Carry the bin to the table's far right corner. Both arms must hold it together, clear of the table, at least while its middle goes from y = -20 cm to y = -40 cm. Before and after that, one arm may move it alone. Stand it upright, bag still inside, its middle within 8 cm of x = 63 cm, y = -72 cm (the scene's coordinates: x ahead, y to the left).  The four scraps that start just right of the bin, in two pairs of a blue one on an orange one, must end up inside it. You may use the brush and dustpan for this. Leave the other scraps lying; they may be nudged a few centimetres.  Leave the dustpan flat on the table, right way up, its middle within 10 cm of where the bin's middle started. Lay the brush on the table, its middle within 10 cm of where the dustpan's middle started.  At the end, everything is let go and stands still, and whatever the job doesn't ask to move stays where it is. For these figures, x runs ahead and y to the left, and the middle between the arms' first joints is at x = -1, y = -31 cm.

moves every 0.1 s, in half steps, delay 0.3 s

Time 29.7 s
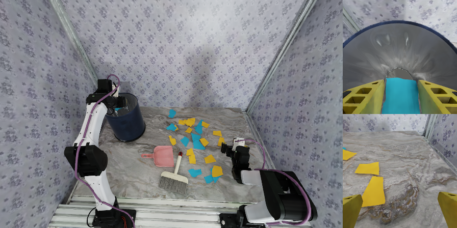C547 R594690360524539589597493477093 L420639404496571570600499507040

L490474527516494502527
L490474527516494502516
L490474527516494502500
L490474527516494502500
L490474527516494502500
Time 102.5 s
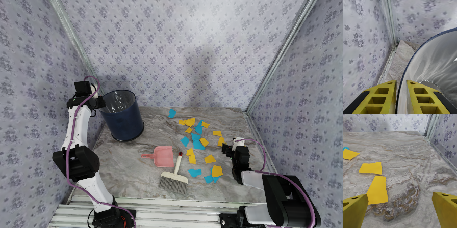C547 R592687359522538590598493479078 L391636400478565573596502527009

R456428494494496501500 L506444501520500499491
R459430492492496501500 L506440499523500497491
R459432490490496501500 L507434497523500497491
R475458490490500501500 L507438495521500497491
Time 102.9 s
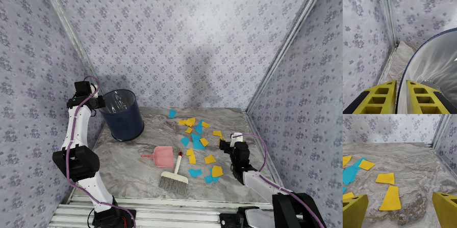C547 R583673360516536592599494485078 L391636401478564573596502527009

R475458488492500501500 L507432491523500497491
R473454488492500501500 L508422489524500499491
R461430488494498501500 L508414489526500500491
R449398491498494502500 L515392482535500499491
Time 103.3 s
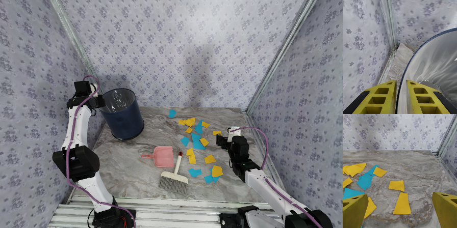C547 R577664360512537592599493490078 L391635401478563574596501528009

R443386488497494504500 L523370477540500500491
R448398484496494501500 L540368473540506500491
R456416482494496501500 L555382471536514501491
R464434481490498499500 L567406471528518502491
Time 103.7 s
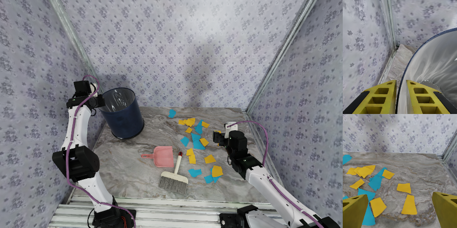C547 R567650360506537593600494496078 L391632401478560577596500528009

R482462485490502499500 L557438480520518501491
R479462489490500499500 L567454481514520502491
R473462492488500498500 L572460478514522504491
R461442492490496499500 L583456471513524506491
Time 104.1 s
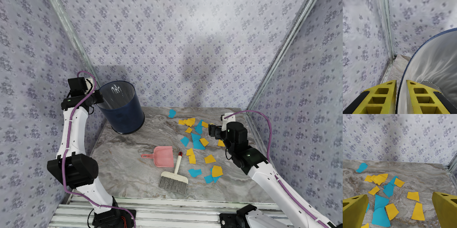C547 R559634359500536593600495502078 L397620398480552583597498524009

R473454492 L568448473516520504491
R473458492494500499500 L569438471518522505491
R467464491492500497500 L569440467517522507491
R450448495492496497500 L580448463515524508491
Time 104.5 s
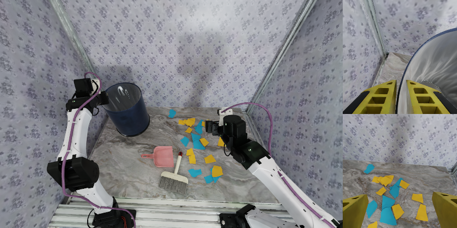C547 R553625358495537593600496507078 L406621397488553584599499515009

R444442494496496499500 L589454458513528508491
R444446494494496499500 L589456456513528506491
R442456496494496499500 L585458454511528506491
R437466499492496497500 L582462449511526506491
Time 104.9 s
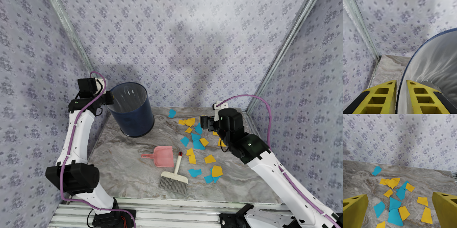C547 R546619358492539592599495511078 L415618395493551586600501507009

R436472499492498497500 L580468447511526506491
R432474498492498497500 L581474443509526505491
R429482500492498497500 L577474442509526505491
R429488502494496497500 L573474444509526505491
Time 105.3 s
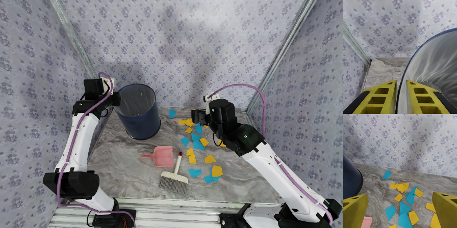C547 R533609358485538591598497517078 L427615390503549587600504495009

R427494504494496497500 L569478441509526505491
R424500505494496497500 L561482444507522505491
R422502507494498497500 L552484449507520505491
R422506507494498497500 L545486454506518503491
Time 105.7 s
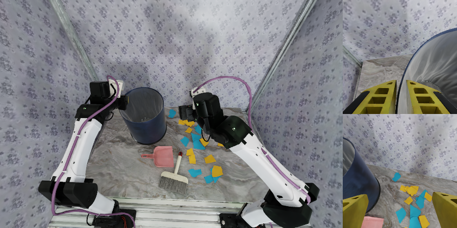C547 R519604359480539590597497523078 L439614384512549586598507483009

R422510507495498495500 L527488464506512503491
R424514507495498495500 L516488470506508501491
R448526525495500495500 L508488475506506501491
R472538540495504495500 L505488479506506501491
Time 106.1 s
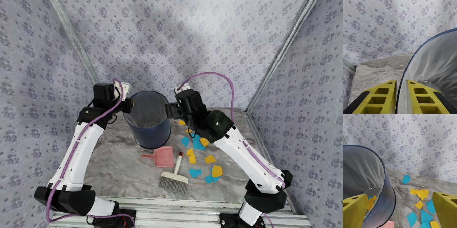C547 R503602361474539588596498529078 L447614379519549585596509474009

R493538533495506493500 L505486479506506501491
R497532538497504495500 L505486479506504501491
R498522540 L505486479506504499491
R496520544 L505486479506504499491
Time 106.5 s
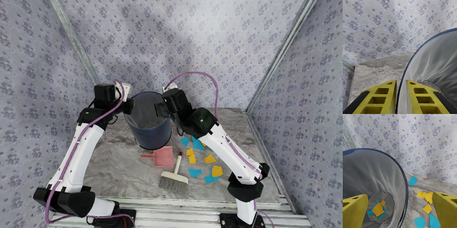C547 R494605364472541587595497531078 L448614379519549585596509473009

R491516537 L505486479506504499491
R488516531 L505486479506504499491
R488512525 L505484479506504499491
R491510523 L507482483506504499491
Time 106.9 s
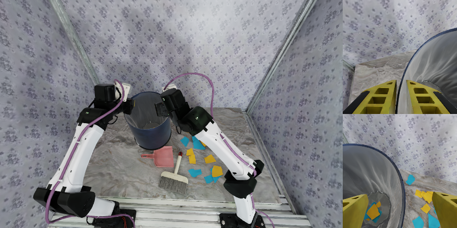C547 R495609369476543587596496528078 L448614379519549585596509473009

R490520525 L507484491506504499491
R490528525 L507492497
R491528523 L506494499
R491524521 L506496499
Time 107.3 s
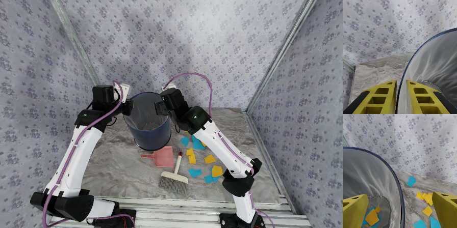C547 R494610371475541588596498528078 L448613377520548586596510473009

R493520517 L504494499
R494518515 L506496499
R494518513 L506494499
R496516514 L506496499
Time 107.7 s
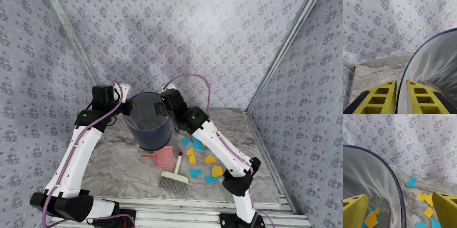C547 R493612373475541588596498528078 L448613376520548586596510473009

R496518512 L504494499
R496518512 L504496499
R496518512 L504496499
R498514512 L504494499
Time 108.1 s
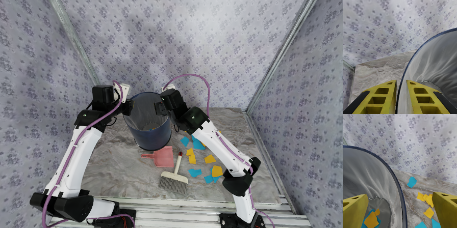C547 R493612373475541588596498528078 L448613376520548586596510473009

R496514512 L504494499
R496514512 L504494499
R497514510 L504494499
R496514512 L504494499
R496514512 L504494499
R496514512 L504492499
R497514510 L504490501
R497514510 L504490501
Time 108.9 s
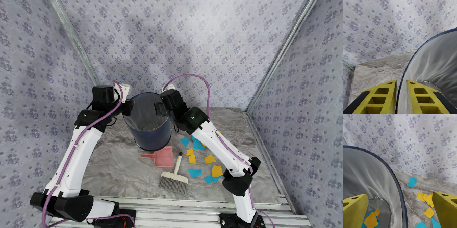C547 R493613373475541588596498528078 L448613376520548585596509472009

R497514510 L504490501
R497514510 L504490501
R497514510 L502490500
R497514510 L502490500
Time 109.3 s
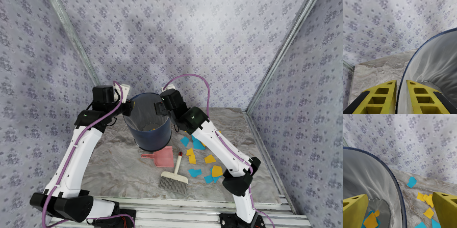C547 R493612373475541588596498529078 L448613376521548585595510472009

R497514510 L502490500
R497514510 L502490500
R497514508 L502490500
R497514508 L502490500
R497514508 L502492502
R497514508 L501494504
R497514508 L501496504
R497514508 L501496504
R497512506 L501496504
R495510505 L501496504
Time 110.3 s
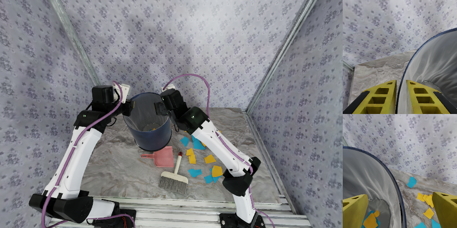C547 R493613374475541588596497529078 L448613376521548585595510471009

R495508503 L501496504
R495508503 L501496504
R498504502 L502496502
R498504502
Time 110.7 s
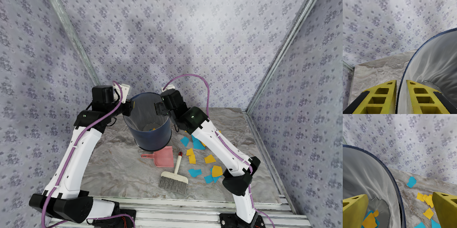C547 R493613374475541587596497529078 L448613376521548585595510471009

R498504502
R498504502
R496504501500500500460
R494504501500500500460
R484502496500498502460 L506500501
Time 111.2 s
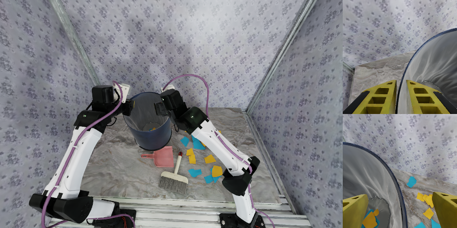C547 R493614374475542587596497529078 L448612376521547586595510471009

R478502487500500502460 L506502499
R483502492500502502470
R494502497498504502491
R494502497498504502491
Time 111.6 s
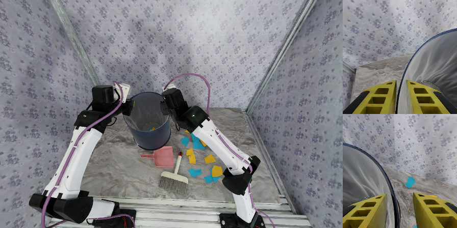C547 R494614375474542587595496530020 L449612376520546586595511471010

R494502497498504502491
R496504497
R497504495
R497504495
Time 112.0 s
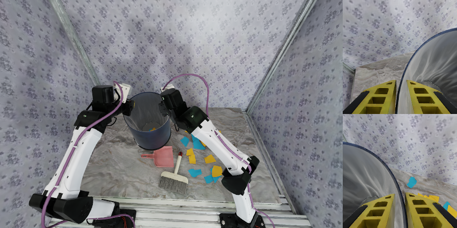C547 R493614375474542587595496531010 L449612376521546586595511471010

R497504495
R496504497
R497504495
R496504497
R496504497
R496504497
R496504497
R496504497
R496504497
R497504495
R497506495
R497506495
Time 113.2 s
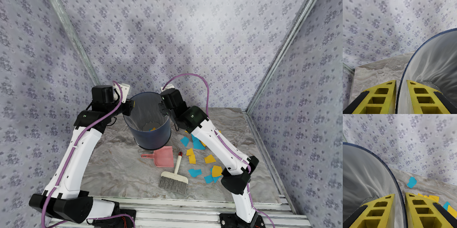C547 R493614375474542587595496531010 L449612376521546586595510471010

R497506495
R517510496498506502491 L518506505498500500491
R537512497498508500491 L537510507498502500491
R567516497496510499491 L563516511496506499491
R587512496494512499491 L586518518496508499491
R577508499496512499491 L576514519498508500491
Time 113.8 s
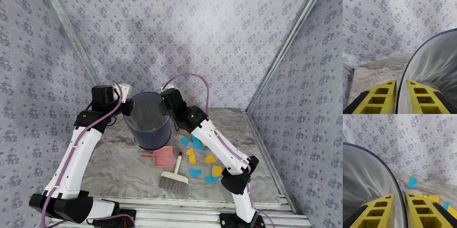C547 R493614375474542587595496531010 L449612376522547586595510471010

R579500501498512500491 L576506521502508500491
R583494500502512500491 L580500522504510503491
R587488498502512502491 L582496520506510503491
R593484499504514501491 L590496523506510503491
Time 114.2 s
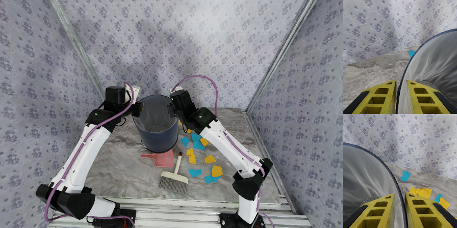C547 R504618375478547586596496527010 L460617377526551582594506467010

R591484499504514501491 L590496523506510503491
R587484496504514503491 L586498522505510505491
R589484497504514503491 L588500521505510505491
R589484497504512503491 L588502521505510505491
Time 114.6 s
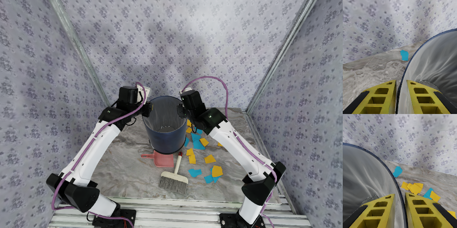C547 R516620375483550585597495523010 L472621379530553579593503463010

R585484496504512503491 L584504520505510505491
R587486496504512503491 L588506521505510505491
R590488495503512505491 L588506519505510505491
R586488492505512505491 L586506518507510507491
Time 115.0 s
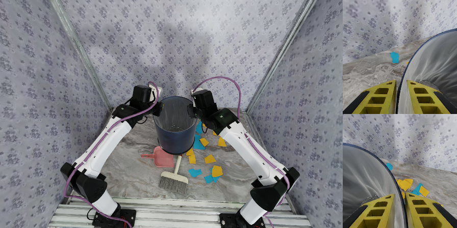C547 R529622375488552584598494518010 L485623382535554577591500458010

R584488492505512505491 L583506516507510507491
R574486492505512505491 L575504515507510507491
R566484493505510505491 L567502514507508507491
R556484492505508507491 L557502512507508509491
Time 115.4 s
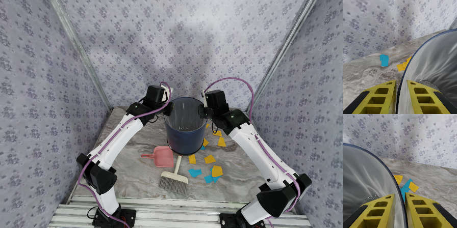C547 R542624375493554584599492513010 L499626384540555574589497454010

R538484491505506507491 L538500505507506509491
R532484490505506507491 L532500505507506509491
R530484490507506507491 L530498504507504509491
R534484489507506507491 L533500507507504509491
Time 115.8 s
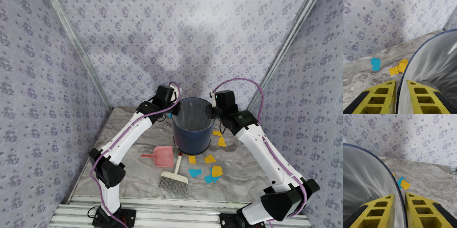C547 R552625376497555583599491509010 L509628386543555571587496451010

R534482489505508507491 L534500505507506509491
R528482488505506505491 L528500504507504509491
R526480488505506505491 L526500504507504509491
R528482488505506505491 L526500504507504509491
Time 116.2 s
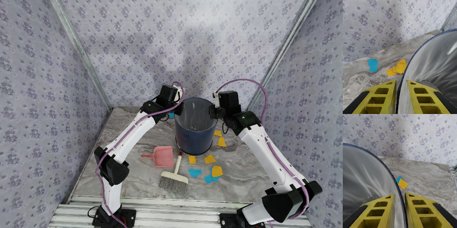C547 R555626376498556583599492508010 L512629387544555571586496450010

R528484488505506505491 L526502504507504509491
R522484487505506507491 L520502501507504509491
R516482486505506507491 L514500500507504509491
R512480486507506507491 L512498502507504509491
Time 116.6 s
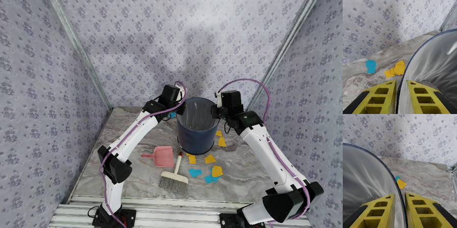C547 R558626376498556583599491508010 L515629387545555570586495449010

R512480486507506507491 L512498502507504509491
R512480486507506507491 L512498502507504509491
R512480488505506507491 L510498501507502509491
R512480488505506507491 L510500501507502509491
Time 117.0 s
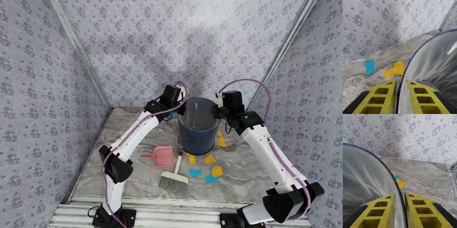C547 R558626376498556583599492508010 L515629387545555570586495449010

R510482489505504505491 L508500501507502509491
R508484489505504505491 L508502501507502509491
R508484489505504505491 L508502501505504509491
R507484491505504505491 L508502501505504509491
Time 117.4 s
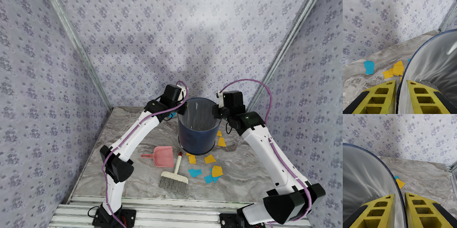C547 R559626376499556583599492507010 L516629387545555570586496449010

R505484491505504505491 L506502503505502509491
R505484493505504505491 L504504503505502509491
R505484493505504505491 L504504503505502509491
R505484493505504505491 L504506503505502509491
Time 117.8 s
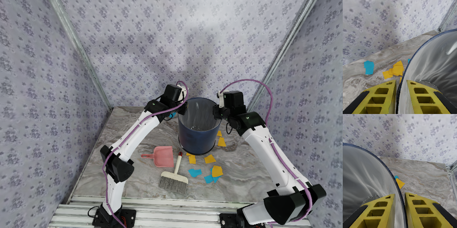C547 R559626375499556583599492507010 L516628387545555570585496448010

R505484493505504505491 L504506503505502509491
R505484493505504505491 L504506503505502509491
R505486493505504505491 L504506503505502509491
R505486495505504505491 L503504505505502509491
R503484496503502505491 L501504504505502509491
R500486498503502505491 L501506506505500507491
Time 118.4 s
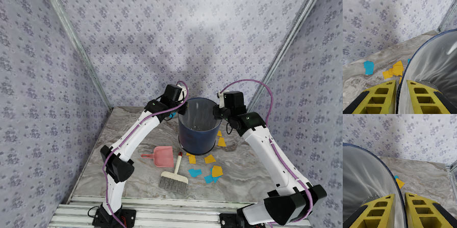C547 R559626375499555583599492507010 L516628387545555570585496448010

R500488498 L499510504503500507491
R500488498 L499510504503500507491
R500488498 L499510504503500507491
R500488498 L499510506503500507491
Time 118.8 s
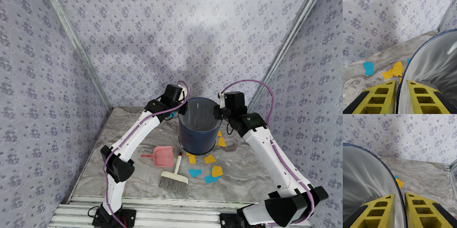C547 R560626374499555584600492506010 L517628387546555570585496447010

R500488500 L499510506503500507540
R500488500 L499510504503500507540
R500486502506502503492 L498516502501500510540
R495478505510498503493 L488534498495500518523
R494470511512498504493 L480544497493500521516
R494466511514498504493 L480552499491500523505
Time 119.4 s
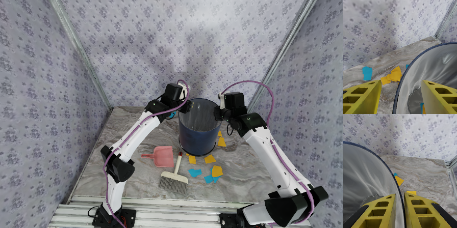C547 R560627373501558582600493504008 L519624387548549572585494447051

R494462513516496504493 L478556497489500523500
R494462513516496502493 L478558497489500523500
R492462513516496502493 L479558495489502523500
R494456513516496502493 L479560495488502525500
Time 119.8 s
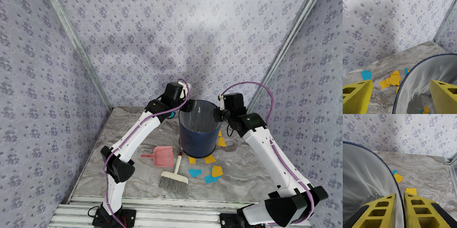C547 R560629373501560580600493504007 L520622388549546574585494447069

R494450513516496502493 L479562495486502524500
R494444513516496502493 L472552486486502524500
R492436515516496502493 L467542477486502524500
R509434521518502505493 L455528459486502526500
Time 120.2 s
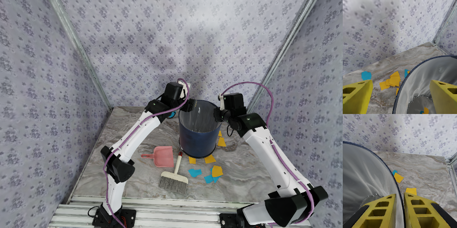C547 R561629372501560580600493504007 L520621388549545574585494447069

R526436530520506505493 L444514441486502526500
R553444538520514505494 L429512417484508530500
R572452545520518503494 L421524404481516536500
R559452543520514503494 L431550417476516539500
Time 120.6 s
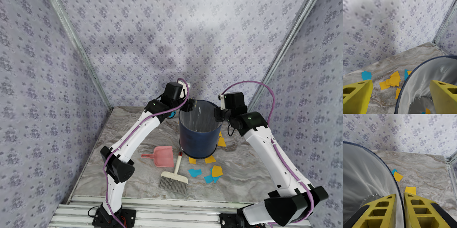C547 R561628372502561579600493503007 L519619387550545574585494447069

R557450542520514503494 L434580422473522545500
R556446546522514503494 L435608420471526550500
R538442542524508503494 L445616434469524548500
R546440543524510503494 L440602427471526546500
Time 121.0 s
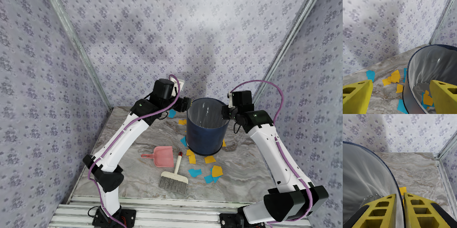C547 R573629375511561578599493492007 L512608376551542574584495445069

R554442548526514504494 L431602430473530545500
R566444558526518504494 L416622423471532548500
R551444552526514502494 L428612437474528543500
R545442551526512500494 L436608440476528541500
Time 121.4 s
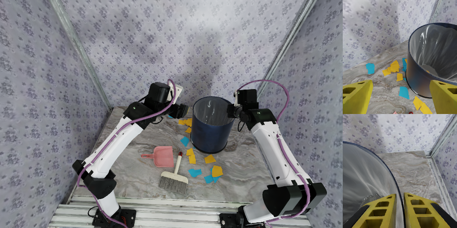C547 R582630377517562577598493484007 L508613368554551568579499438069

R549440551528512500494 L439618445474532541500
R564440560528516500494 L427640443471536544500
R553438554528512500494 L436622452472530538500
R553440554529512498494 L439620449472530538500
